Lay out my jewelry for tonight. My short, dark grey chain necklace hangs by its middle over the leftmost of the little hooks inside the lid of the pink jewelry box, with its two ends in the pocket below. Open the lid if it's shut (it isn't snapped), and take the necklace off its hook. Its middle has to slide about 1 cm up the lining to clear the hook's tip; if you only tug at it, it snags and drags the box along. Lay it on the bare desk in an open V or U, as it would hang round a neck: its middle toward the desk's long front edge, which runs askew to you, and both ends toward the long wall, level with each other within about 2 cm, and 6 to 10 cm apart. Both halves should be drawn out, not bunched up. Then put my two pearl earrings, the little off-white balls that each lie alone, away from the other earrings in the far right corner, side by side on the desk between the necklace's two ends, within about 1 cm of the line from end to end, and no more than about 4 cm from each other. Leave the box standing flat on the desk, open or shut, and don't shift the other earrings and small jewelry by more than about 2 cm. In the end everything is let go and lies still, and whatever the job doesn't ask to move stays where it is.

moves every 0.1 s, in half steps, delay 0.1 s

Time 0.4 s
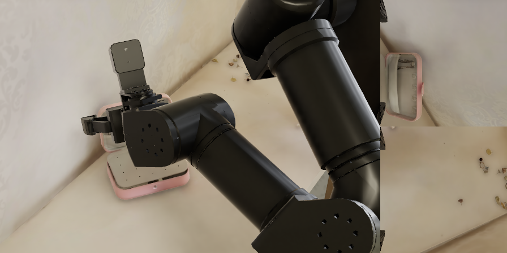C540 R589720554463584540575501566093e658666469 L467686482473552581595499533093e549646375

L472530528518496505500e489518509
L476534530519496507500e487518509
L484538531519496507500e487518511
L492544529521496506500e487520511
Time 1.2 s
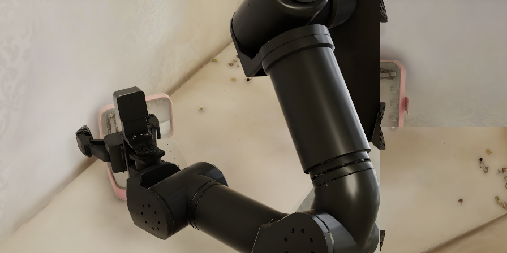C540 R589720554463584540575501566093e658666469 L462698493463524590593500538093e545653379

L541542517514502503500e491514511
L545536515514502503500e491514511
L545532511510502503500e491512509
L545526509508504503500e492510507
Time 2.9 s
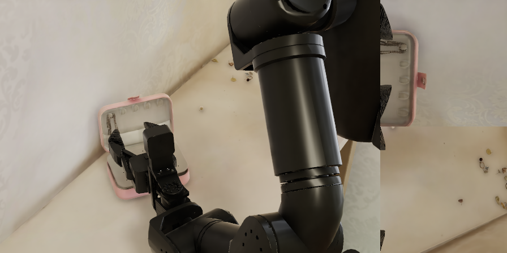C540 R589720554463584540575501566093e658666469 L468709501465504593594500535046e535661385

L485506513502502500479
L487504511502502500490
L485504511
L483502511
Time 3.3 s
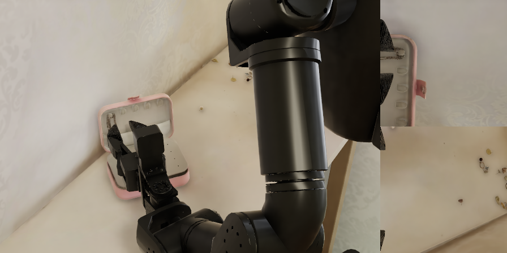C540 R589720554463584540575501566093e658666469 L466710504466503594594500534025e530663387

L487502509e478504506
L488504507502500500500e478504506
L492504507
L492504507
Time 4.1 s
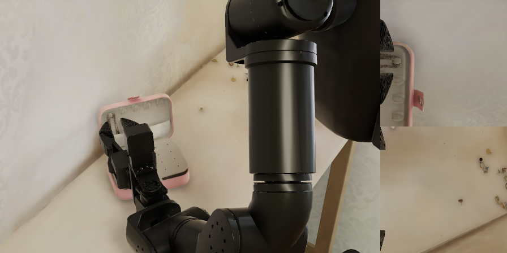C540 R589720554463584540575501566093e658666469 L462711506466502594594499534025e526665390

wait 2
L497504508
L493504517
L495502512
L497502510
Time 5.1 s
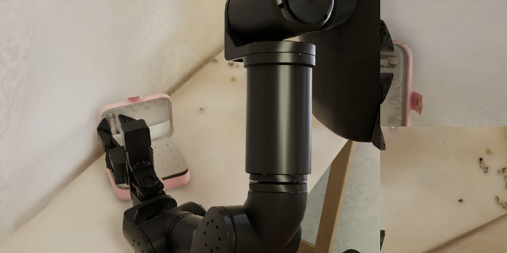C540 R589720554463584540575501566093e658666469 L460712510466502594594499534025e524667392

L499502508
L499502508
L497504508
L497504508
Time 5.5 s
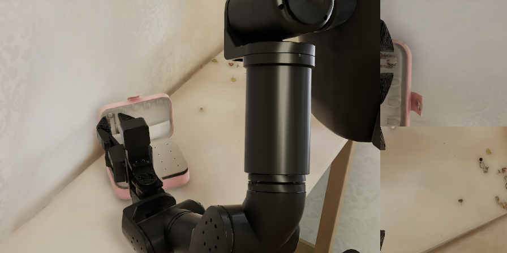C540 R589720554463584540575501566093e658666469 L460712512466502594594499534025e524667393

L498502504
hold
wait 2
L500502500500500502495
L500502500500500502495
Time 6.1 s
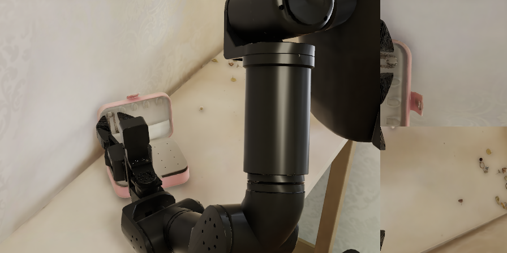C540 R589720554463584540575501566093e658666469 L459712512466502594594500534024e524668394

L498500500500500500495
L500498500500500500495
L500498500500500500495
L500500500500500500495
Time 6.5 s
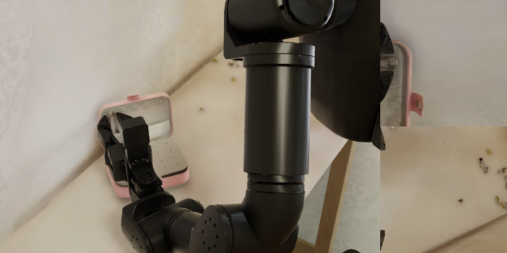C540 R589720554463584540575501566093e658666469 L459712513466502594594500534019e524668394

L500500498500500500495
L500500498500500500508
hold
hold
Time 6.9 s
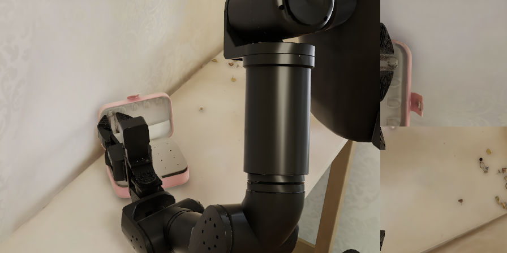C540 R589720554463584540575501566093e658666469 L459712513466502594594500534019e524668394

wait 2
L500496500
L500492500
L500490498
L500488498
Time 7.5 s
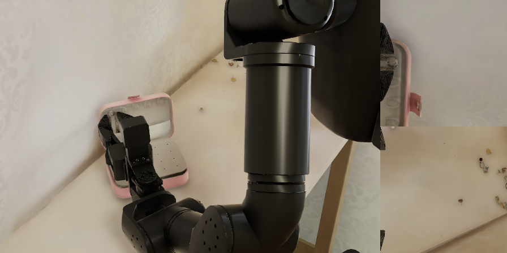C540 R589720554463584540575501566093e658666469 L460712512466502594594500534019e524668394

L500488498
L500488496
L500492496
L500494496
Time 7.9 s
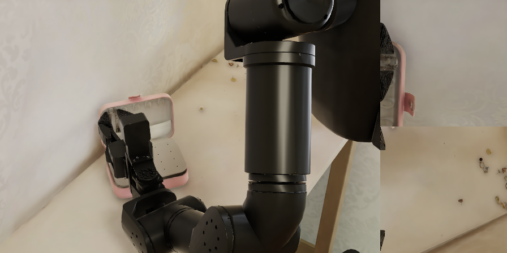C540 R589720554463584540575501566093e658666469 L460709512466502594594500534019e524667392

L500496494
L499496492
L501496488
L503496486
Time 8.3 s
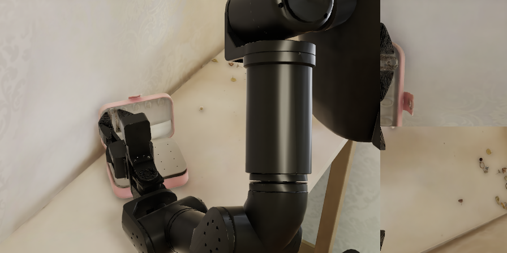C540 R589720554463584540575501566093e658666469 L460709511466502594594500534019e524665391

L504490476
L506484467
L504486476
L504476470
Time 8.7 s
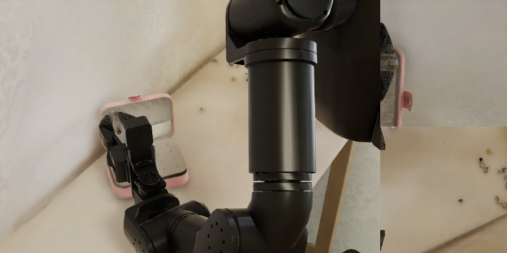C540 R589720554463584540575501566093e658666469 L462707506466502594594500534019e525663387

L505458458
L504472468
L501490490
hold
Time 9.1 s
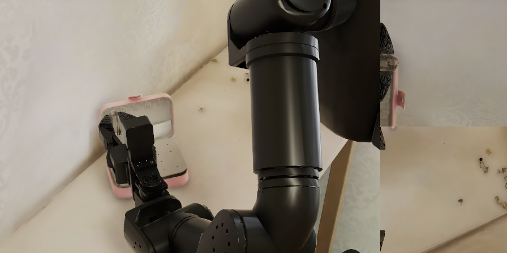C540 R589720554463584540575501566093e658666469 L462702500466502594594500534019e526658381

hold
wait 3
L518504501490512501500
L536508501482524501500
L544506501478530502500
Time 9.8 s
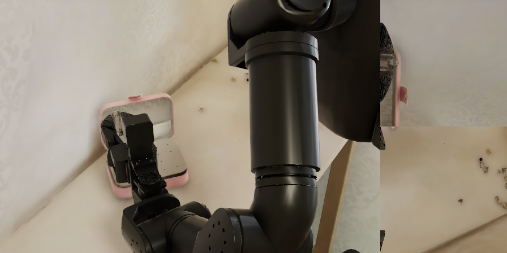C540 R589720554463584540575501566093e658666469 L465702500471506596596501529019e524655379

L544508503476530502500
L546506503476530502500
L546506503478530500500
L546506503478530500500
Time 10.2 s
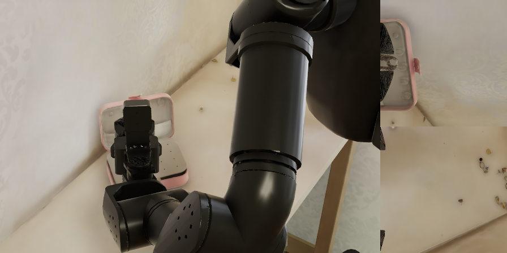C540 R589720554463584540575501566093e658666469 L474705501491522597600505508019e514646374

L544506503476530502500
L544506503476530502500
L544506505478530502500
L545508507478530502500
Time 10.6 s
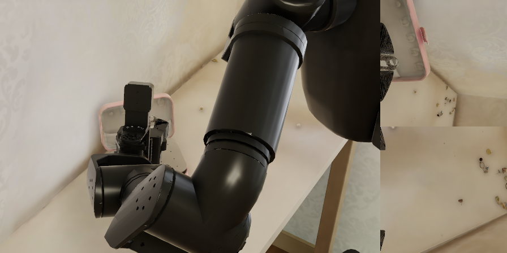C540 R589720554463584540575501566093e658666469 L483707501511539592599504486019e502637373

L543508509478530502500
L541508511478530504500
L541510515478530504500
L542508521483530509500
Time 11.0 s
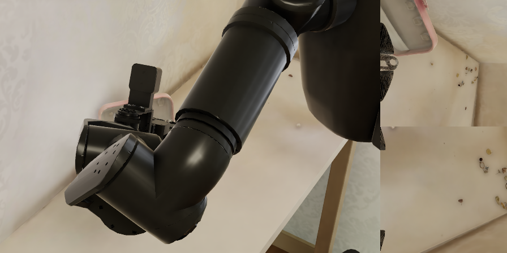C540 R589720554463584540575501566093e658666469 L491710502528554580594501466019e490632377

L544512523485532513500
L544518525485532515500
L542518529485532515500
L542518529483532515500
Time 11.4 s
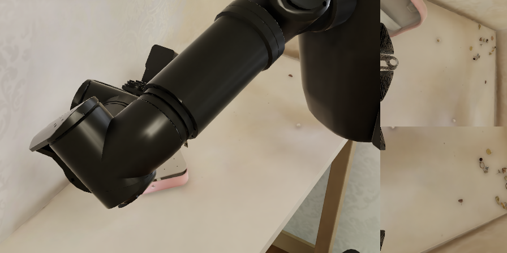C540 R589720554463584540575501566093e658666469 L499713506538566565585503447019e476630388

L540518531485532515500
L541516539487530515500
L545516541487528513500
L547512543487530513500
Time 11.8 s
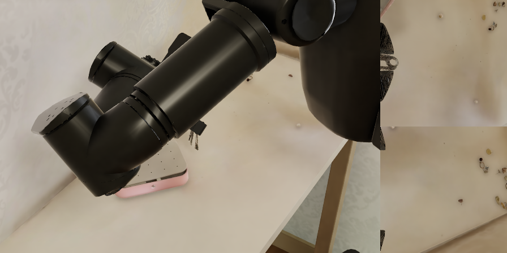C540 R589720554463584540575501566093e658666469 L506719511542578546570504429019e472638401

L547514541487530513500
L547516539487530511500
L547520535485530511500
L542518527489532515500
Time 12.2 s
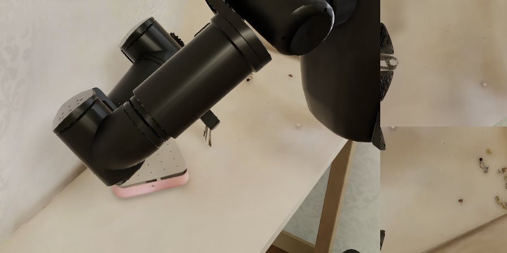C540 R589720554463584540575501566093e658666469 L514723517542586528554502416019e472649418

L540516519491534515500
L533516508493534515500
L529516506497534516500
L530516500497534516500
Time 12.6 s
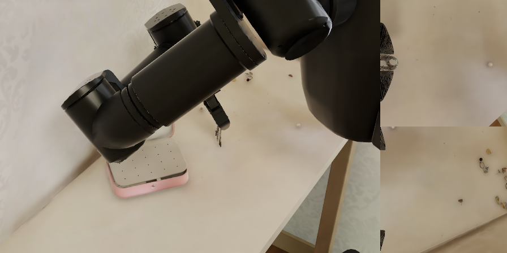C540 R589720554463584540575501566093e658666469 L520727520535593513530502405019e472652434

L532516498495534516500
L530514498495536516500
L530514500495536516500
L536520499497528516500
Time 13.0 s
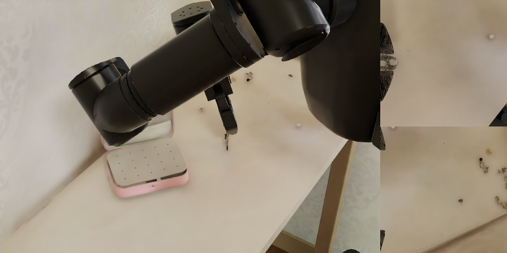C540 R589720554463584540575501566093e658666469 L525729519527596504509501400019e473653442

L546526497499524514500
L553530490499518512500
L550526492499512510500
L544522493499508508500
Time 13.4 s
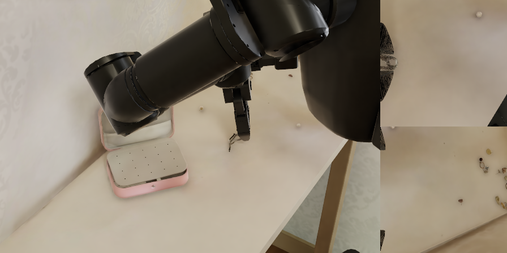C540 R589720554463584540575501566093e658666469 L533734518517598500495501400019e476655450

L526512498500504506500
L520510499500504504500
L520512499500504504500
L522512498498506504500
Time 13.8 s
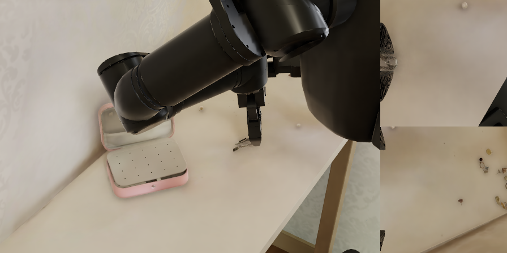C540 R589720554463584540575501566093e658666469 L538737518514599500492501400019e480658454

L518510497498504504500
L514506499500502504500
L512506499500502504500
L512506499
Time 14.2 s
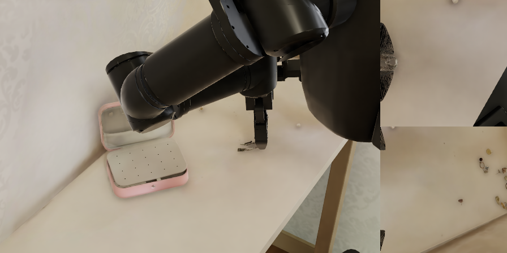C540 R589720554463584540575501566093e658666469 L541739517511599499490500400019e483659456

L512504499500504502500
L510504499
L508504499
L504502502
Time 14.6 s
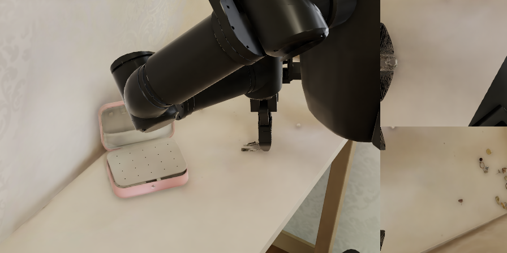C540 R589720554463584540575501566093e658666469 L543740517510600499489500401019e484660458

hold
hold
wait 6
L500500500500500502514
L500500500500500502509
